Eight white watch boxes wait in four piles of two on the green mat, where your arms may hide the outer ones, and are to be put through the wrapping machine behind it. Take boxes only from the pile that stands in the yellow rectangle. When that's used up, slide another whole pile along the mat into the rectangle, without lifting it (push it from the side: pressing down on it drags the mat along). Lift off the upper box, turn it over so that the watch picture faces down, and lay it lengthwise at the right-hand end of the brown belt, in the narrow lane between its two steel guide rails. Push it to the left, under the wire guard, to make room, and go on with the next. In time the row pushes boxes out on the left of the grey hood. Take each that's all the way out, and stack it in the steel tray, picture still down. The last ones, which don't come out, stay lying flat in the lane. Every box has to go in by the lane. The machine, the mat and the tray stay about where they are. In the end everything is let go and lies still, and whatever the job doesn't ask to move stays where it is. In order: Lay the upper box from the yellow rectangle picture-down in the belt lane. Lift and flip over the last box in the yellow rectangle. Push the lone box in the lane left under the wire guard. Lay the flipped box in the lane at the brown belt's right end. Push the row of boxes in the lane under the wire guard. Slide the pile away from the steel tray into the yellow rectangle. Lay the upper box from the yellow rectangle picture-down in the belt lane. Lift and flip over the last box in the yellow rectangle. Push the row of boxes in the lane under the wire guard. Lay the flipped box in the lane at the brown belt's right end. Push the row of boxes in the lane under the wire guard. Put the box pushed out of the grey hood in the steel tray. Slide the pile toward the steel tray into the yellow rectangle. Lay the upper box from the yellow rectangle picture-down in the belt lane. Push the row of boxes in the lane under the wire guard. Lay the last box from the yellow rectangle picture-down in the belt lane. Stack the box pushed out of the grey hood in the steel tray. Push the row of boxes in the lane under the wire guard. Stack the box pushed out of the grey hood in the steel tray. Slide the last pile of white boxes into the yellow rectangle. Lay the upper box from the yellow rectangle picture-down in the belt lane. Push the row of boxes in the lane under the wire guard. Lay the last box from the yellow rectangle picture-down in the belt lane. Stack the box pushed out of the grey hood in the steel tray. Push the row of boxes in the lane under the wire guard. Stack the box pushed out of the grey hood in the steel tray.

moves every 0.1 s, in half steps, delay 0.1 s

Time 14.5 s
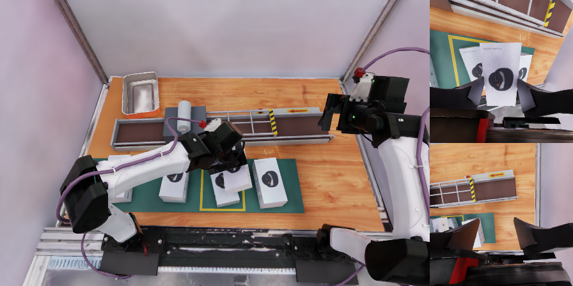C560 R587654361494569572599512498086 L513684341537581546588454512079

R455502498499506562500 L569444522500530433490
R450496499500504564500 L566440518502532432490
R450494499502504566500 L562436517502532432490
R452492498502504566500 L561432518503534431490
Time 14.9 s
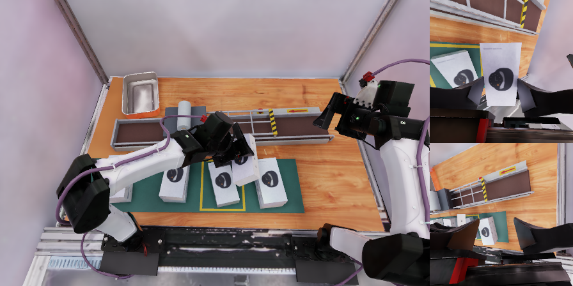C560 R582656360479566572593537493086 L520679346559569541574433507079

R453490499502504566500 L559432516505534429490
R452486500502502566500 L558436515502534429490
R452486500502502566500 L554448513500534430490
R454484501502502566500 L550450514498534430490
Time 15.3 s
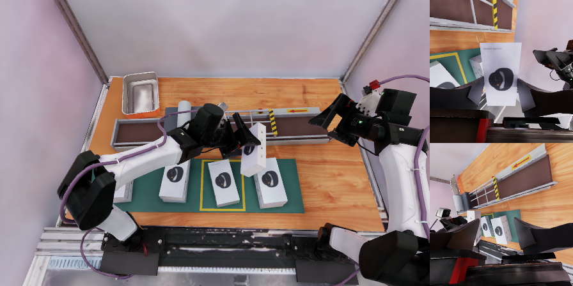C560 R577657360464559572578561489086 L527671351580549536552415500079

R457482501503504564500 L545450515498532430490
R461478503505506563500 L541446513499532432490
R462476510508506561500 L537450511498530434490
R460472517511508558500 L532456508498528440490
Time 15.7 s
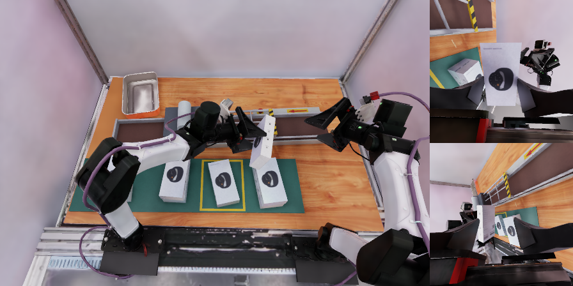C560 R572659360453548574558580485086 L534669356593526527527404501079

R452474523514506553500 L523468507500524452490
R446474526515502544500 L515474503500522462490
R446472523516500536500 L510472502503518472490
R454474516513498526500 L503464500507514477490
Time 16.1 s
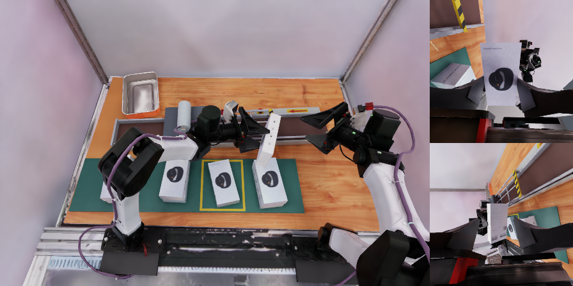C560 R567660362447534578537592485086 L538671358597512521511401506079

R468482511509498518500 L499462498511512481490
R477490506504498512500 L496466498510510484490
R480498504502498509500 L495474497508510488490
R481504502499498508500 L496480498508510491490
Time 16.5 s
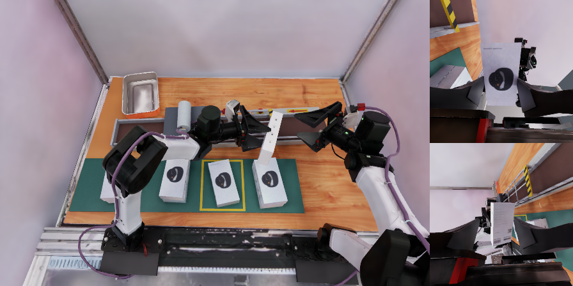C560 R561658363443526578529595489086 L539668358598506519505400506079

R483508501498498507500 L494482499508508491490
R483512501497498505500 L494486499507508492490
R487510503497500505500 L496490498505506493490
R490510503 L499494496
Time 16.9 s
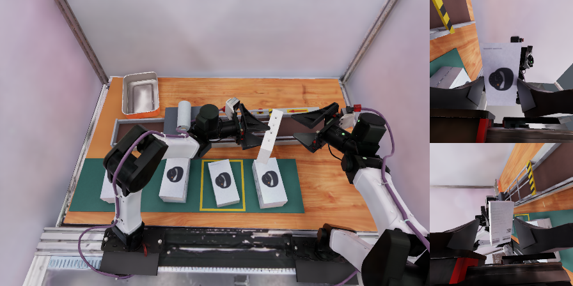C560 R559659363441525577527596490086 L539666359599503517502400503079

R495508504 L502496496
R498506504
R498506504
R498506504
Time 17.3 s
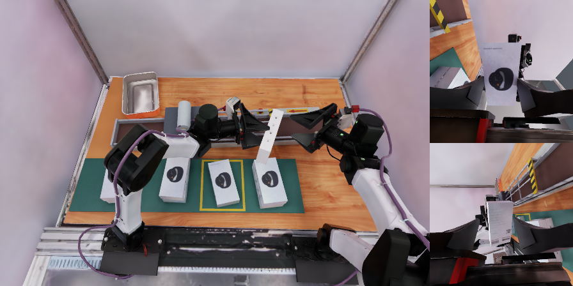C560 R558659362441524577526596490086 L539665358599501514501400502079

R497508503
R498508501
R498506501
hold
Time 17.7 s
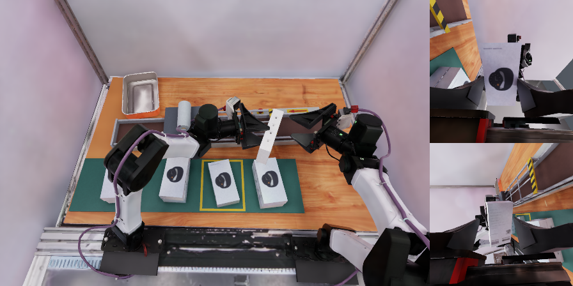C560 R558660363441524577525596489086 L539665358599501514500400502079

hold
L500504503
L500502503
hold
R488498510498498501500
R475496520
R460502524497498503500
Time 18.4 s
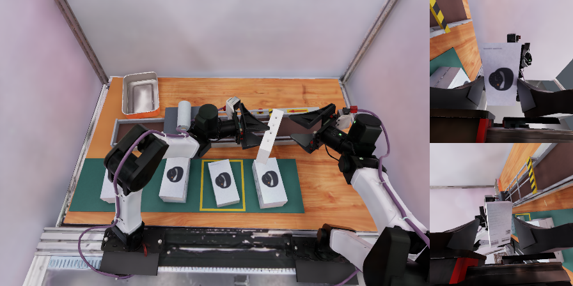C560 R557661363441526576525596487086 L539665358599501514501400502079

R459498525
R466494522504502502500
R477494519506504501500
R491500515507504499500
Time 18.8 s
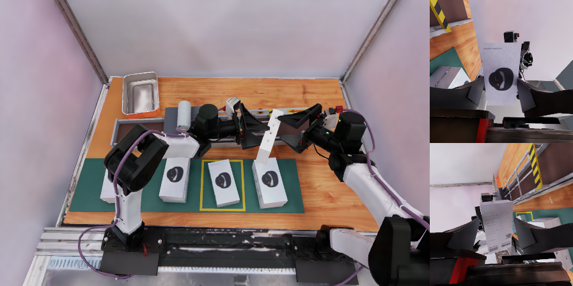C560 R549664365438528573524596484086 L539666358599501515501400502079

R499508508507502499500
R504516505
R501520502501500502500
R500514503505500506500
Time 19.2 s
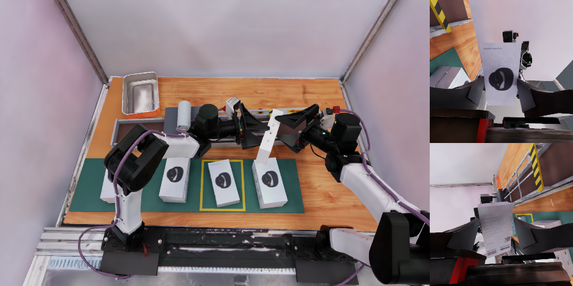C560 R548666366438527574524596485086 L539666358599502515501400503079

R498510501508500509500
R497508503510502515500
R495504504511502520500 L500494500
R493498503510502525500 L500492500
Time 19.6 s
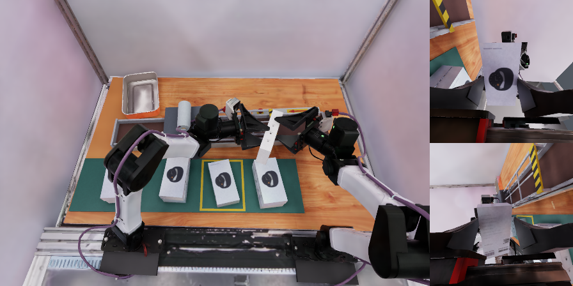C560 R548668366438522576520597488086 L539667358599503515502400504079

R493492503513502528500 L500492500
R491486502511502530500 L500492500
R491482502510500528500 L499492498
R493480501506500521500 L500492497
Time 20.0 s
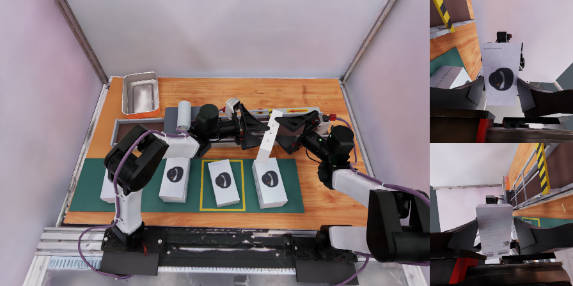C560 R547668367437510577507599493086 L539667359599503516502400504079

R497482500506500513500 L500494497
R499486498503500507500
R500492497
L499508498
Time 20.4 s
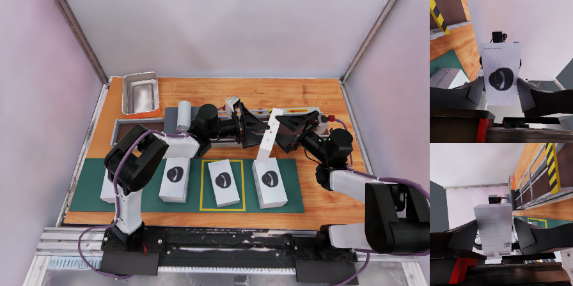C560 R546666367437504577500600495086 L539665359599500516500400501079

L499508498
L499508498
L500508497
L500508497
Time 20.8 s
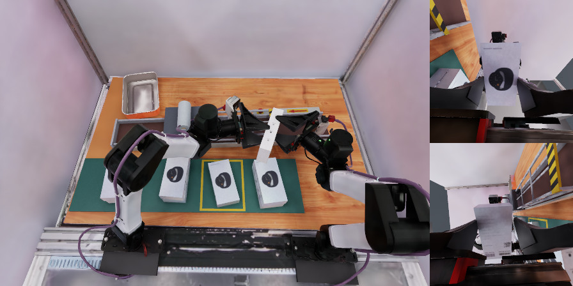C560 R546666367437504577499600495086 L539665359599500516500400501079

L502508499
L500508500
L500506500
L500504500
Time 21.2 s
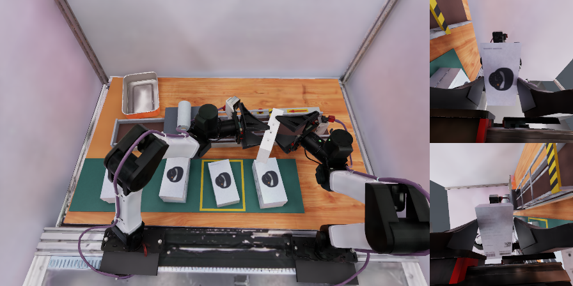C560 R546666367437504577499600495086 L539665359599501516501400502079

hold
hold
hold
hold
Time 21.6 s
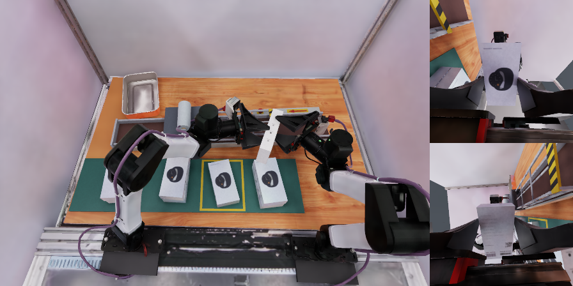C560 R546666367437504577499600495086 L539666359599502515501400503079

R501498502502500499481 L500500497
R504498502503500497481 L502500496501500502490
R504500502503500497485 L500500497501500502514
R501500502502500499488 L498502501501498502507
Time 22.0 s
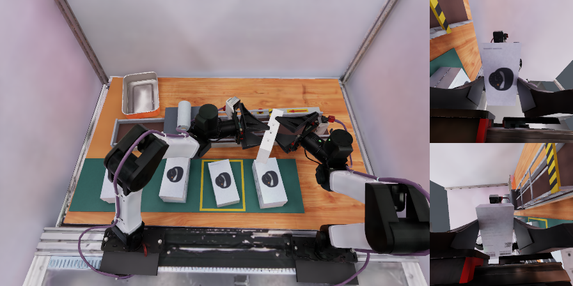C560 R546666367437504577499600494079 L539666358599501515501400502079

R500500500502500499488 L498502501501498502507
R499500498502498499488 L497500503
R504502502500500500490 L497500505
R509502505500502500490 L495500507
R523510510496508498490 L490502513500496500500
R535518515491512495490 L485502520501494502500
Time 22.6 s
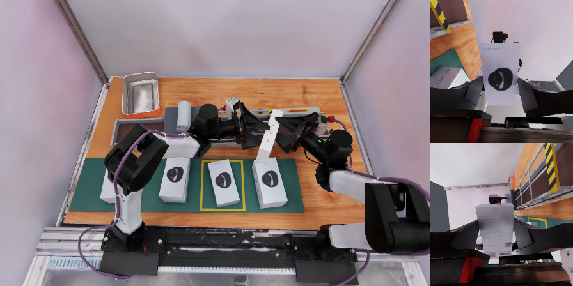C560 R546667367437504577500600494079 L539666358599501515501400502085

R549532519478518489490 L477504532500490503500
R560544524469524484490 L469508541499486506500
R564546525461526475490 L460512540500484510500
R564534528461528470490 L455520534503480516500
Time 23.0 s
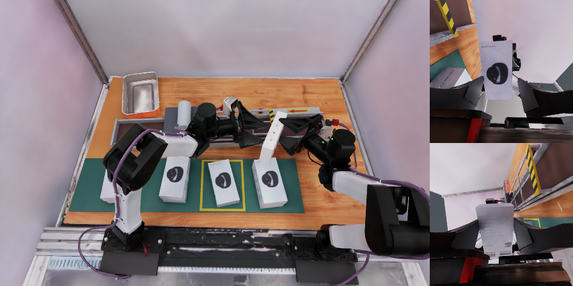C560 R552672368443515580503599484079 L536667362598503518503400503086

R561514531465526469490 L455532508501480527500
R559506529466526468490 L454542488499480534500
R561512525464528468490 L450556473497480541500
R563516524461528467490 L448566470495480545500
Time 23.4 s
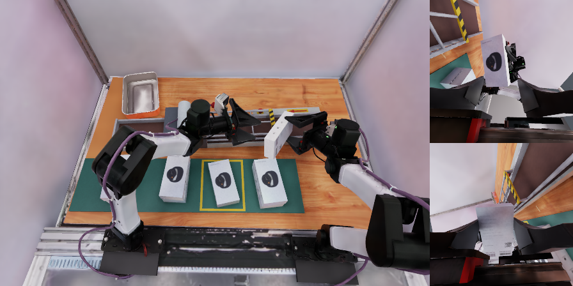C560 R559676372456537582513593466079 L530667363596510526510401501086

R566514521461528467490 L447576466495478548500
R566512521460528466490 L446582464495478551500
R566518521458528467490 L444582463495478551500
R566526518455528467490 L448582457495480551500
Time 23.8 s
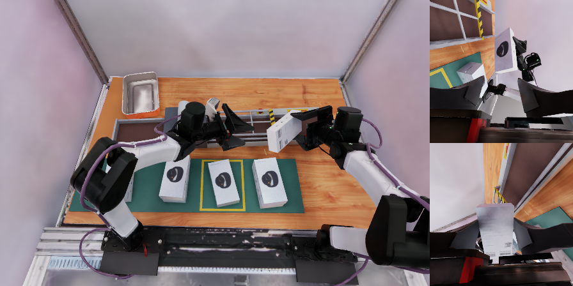C560 R567678376474556579521583448079 L523670360590526534527404502086

R564528513454528468490 L445584454494480553500
R564524510455528467490 L442586454494480553500
R564520510455528467490 L439586457494478553500
R560516508455528467490 L436586456494478553500
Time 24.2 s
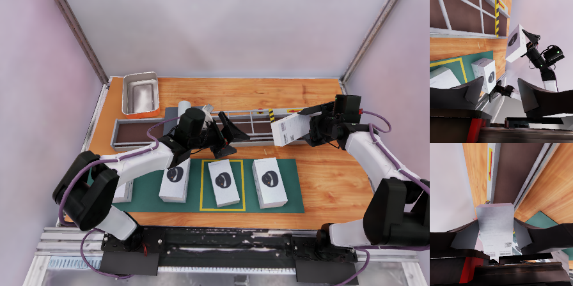C560 R576682379493574567524566429079 L518675354581541541543410504086

R559516506454528465490 L434586456494478553500
R560516501454528465490 L431586456496478555500
R560514498452528466490 L428586455494478556500
R563514495452530466490 L425586455494476556500
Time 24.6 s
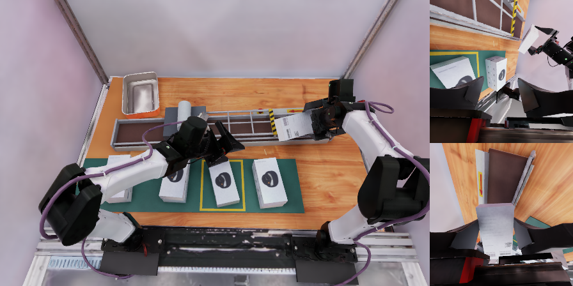C560 R583685383512586550525546415079 L512680348569555548558419508086

R563512495452530466490 L424582456494476556500
R560512495454530465490 L421580456497476557500
R559512496454530465490 L422576458497478554500
R557512498454530465490 L422572458499476552500
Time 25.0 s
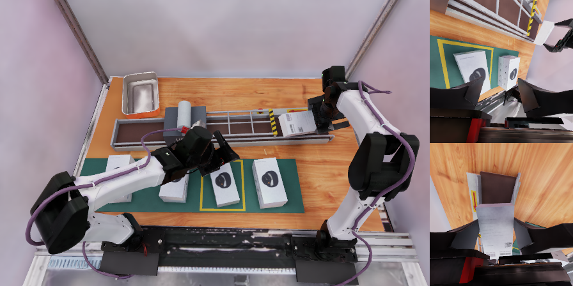C560 R590689387529591530519526405079 L507684342554566552572432512086

R553514499459526469490 L429570462498478545500
R546512494465524472490 L435564467497480541500
R540508486471520477490 L443560474496482534500
R532498482476516480490 L449550482497484528500
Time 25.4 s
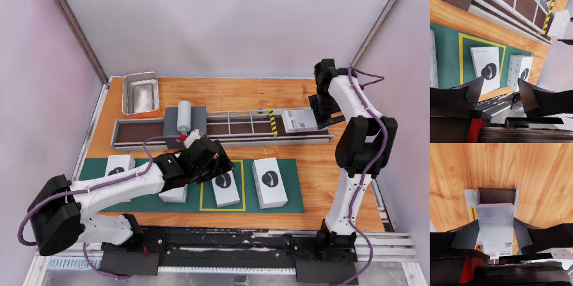C560 R596693392541590513511509401079 L502689337540573556581443516086

R526494484482512484490 L456546484498488522500
R521492485486508486490 L460544486496490521500
R520492489488508489490 L463544483498492520500
R518494491488506489490 L465542482498492520500
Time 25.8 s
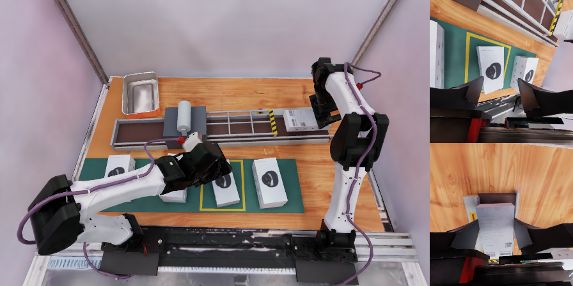C560 R598695394546589507507504400079 L500690336535574557583447518086

R517494496490506488490 L466542484497494518500
R517496496490506488490 L465542485497494518500
R517494489491506489490 L466542486497494518500
R516490485491504489490 L466540486497494518500
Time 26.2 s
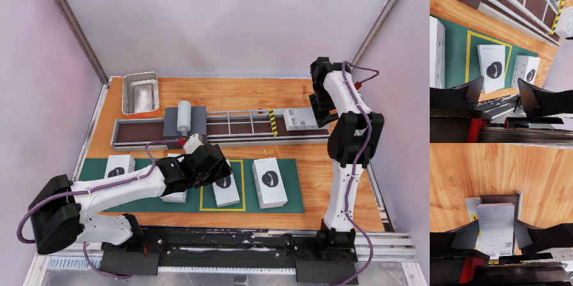C560 R598696396547588505506503400079 L500691335534574557583448518086

R513486482492504491490 L467538488497494518500
R513484482492504491490 L466538489495494517500
R513484482492504491490 L467538491497494515500
R513484482492504491490 L467536491497494515500
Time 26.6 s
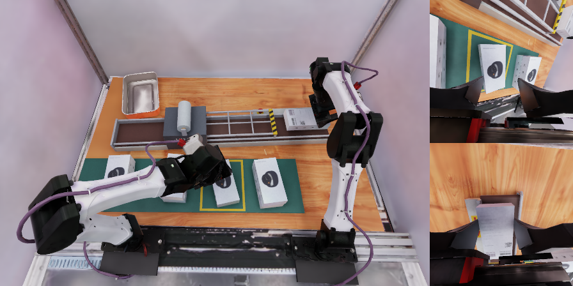C560 R599697396547588505506502400079 L500692335533575557584449518086

R512486483492502493490 L470532491497494515500
R507494484493502495490 L481520495498496510500
R503500487493500498490 L490510498
R501504492 L497506500
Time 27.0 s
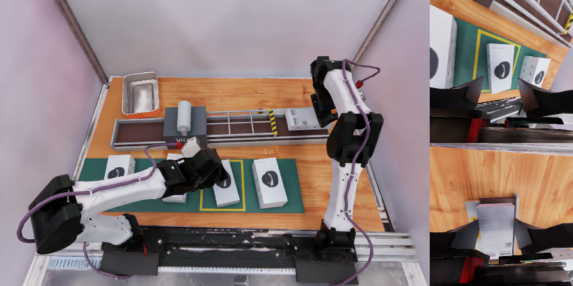C560 R600694395550586502504500400079 L496695334528577557586454520086

R500504497 L500504500
L503502500
hold
R498498504
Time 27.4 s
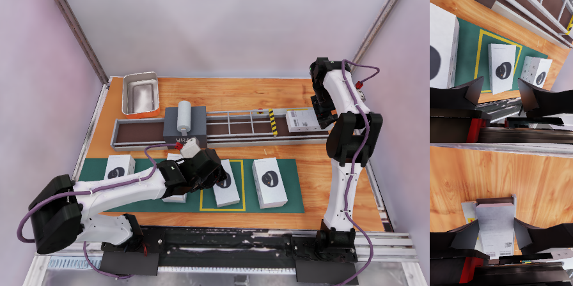C560 R600695394551586500504498400079 L495696334527578557587455521086

R498498504
hold
hold
hold
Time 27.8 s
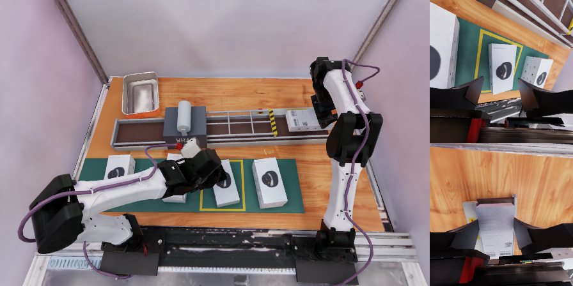C560 R600695394551586501504498400079 L495696334526578557587455521086

hold
R498510504503500503490 L508508504500500503500
R498518507505500506490 L515518506499502508500
R495532507503500507490 L522534508498502514500
R494546502502500509490 L530536512498502517500
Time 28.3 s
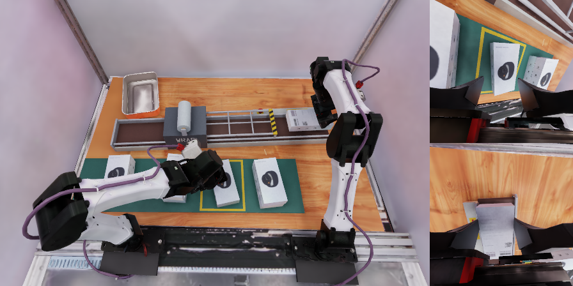C560 R600695395551586501504499400079 L495700333523580555589459522086

R493546495499500508490 L531512516503500507500
R494544492499500508490 L527490517
R494530492499500508490 L518476516508498494500
R494522492499500508490 L517472517508498494500
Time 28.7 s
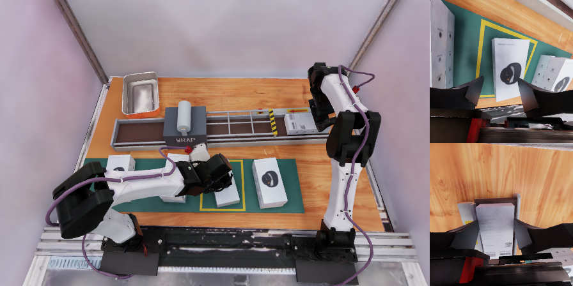C560 R600702394550587501504498400079 L497706332517584552592468521086

R496504495501500507514 L517472517507498492500
R496496495501500504507 L515472516507498492500
R502500493495496519506 L513476513505498493500
R508504491492490535500 L508484509505498496500
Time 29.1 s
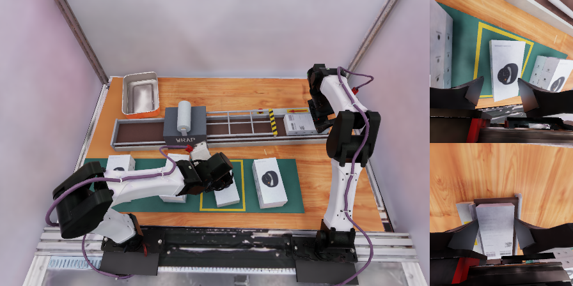C560 R599703395549587501504499400085 L498705333518583553592466521086

R527502491493490549500 L506498508503498503500
R547506488491494559500 L508510507500496510500
R557508488492496558500 L510522502495498519500
R552512491493496555500 L506538495491498530500
